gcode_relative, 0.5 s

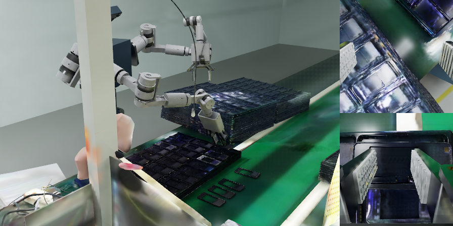R 581 -58 83, 18 49 -85, 94 -35 0, 36. L 413 197 302, 15 -31 -94, -90 -43 -1, 79. Camera 936 -1739 849, -32 88 -34, 94 34 0

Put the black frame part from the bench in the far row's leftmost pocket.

T1 G91 G1 X4.8 Y-3.4 Z0.4 A0.0 B-0.1 C0.5 S47.2
T2 G91 G1 X0.0 Y0.0 Z0.0 A0.0 B0.0 C0.0 S80.5
